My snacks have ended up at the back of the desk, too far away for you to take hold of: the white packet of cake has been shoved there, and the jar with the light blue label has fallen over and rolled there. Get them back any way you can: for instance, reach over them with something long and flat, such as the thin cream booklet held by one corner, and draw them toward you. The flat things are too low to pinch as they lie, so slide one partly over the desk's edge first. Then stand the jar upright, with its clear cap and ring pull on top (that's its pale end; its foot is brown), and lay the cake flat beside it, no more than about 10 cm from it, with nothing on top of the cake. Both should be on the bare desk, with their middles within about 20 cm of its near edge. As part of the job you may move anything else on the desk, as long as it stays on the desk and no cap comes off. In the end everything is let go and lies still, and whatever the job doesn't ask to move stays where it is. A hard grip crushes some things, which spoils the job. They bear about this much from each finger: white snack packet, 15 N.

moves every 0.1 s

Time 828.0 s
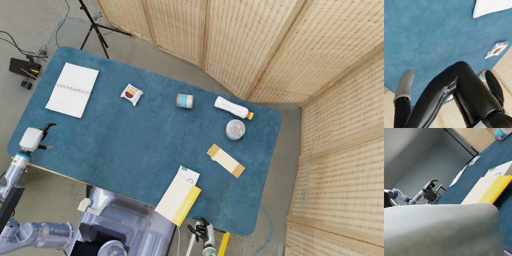C576 R494815219431494572540579545052e488728141 L324806322562576522523456587105e281730252

R499504485499512515500
R499505485500512515500
R498505487499512516500
R498506487499512516500
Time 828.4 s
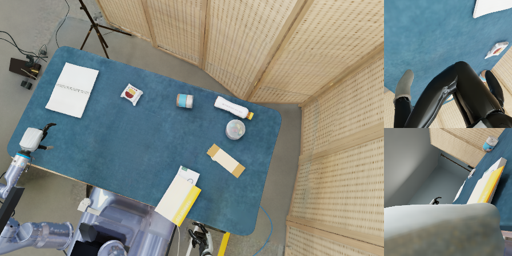C576 R494817214445483582531587538052e486731139 L324806322562576522523456587105e281730252

R496509489499512515500
R494511491498512515500
R494511490498512515500
R495512490498511515500
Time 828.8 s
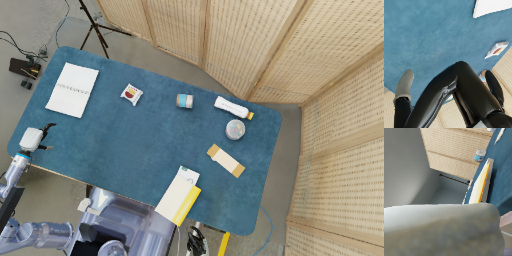C576 R492822209467475591515594531052e484737139 L324806322562576522523456587105e281730252

R492514492497511516500
R490515494497511516500
R489517495497511515500
R490516495497509513500
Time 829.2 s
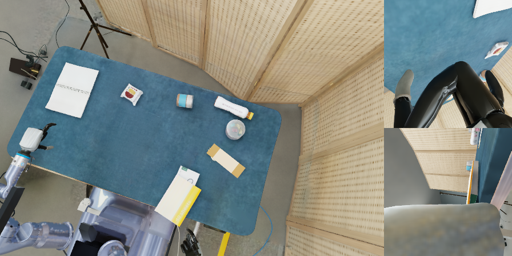C576 R489828206486474596500597526052e483742139 L324806322562576522523456587105e281730252

R492512497498506509500
R494510498499505507500
R494509499499505507500
R494507499498505506500
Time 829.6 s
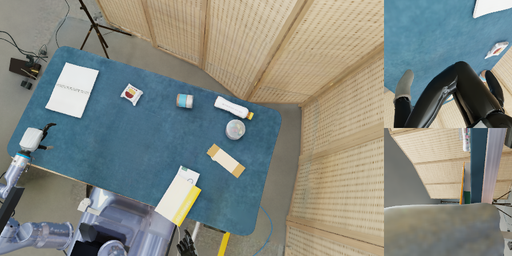C576 R486832205497476597491597524052e482747140 L324806322562576522523456587105e281730252

R496506499499504505500
R497507498499503504500
R496507499499503504500
R496506499499503505500
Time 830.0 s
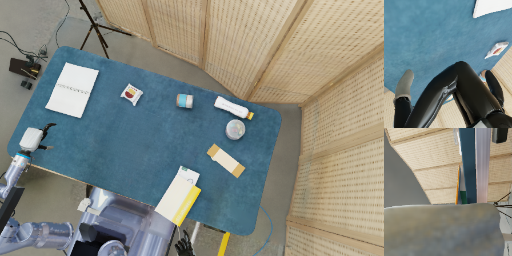C576 R485835204504478597485596523052e481749140 L324806322562576522523456587105e281730252

R497505499499503504500
R498502500
hold
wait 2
R497500504500504500500
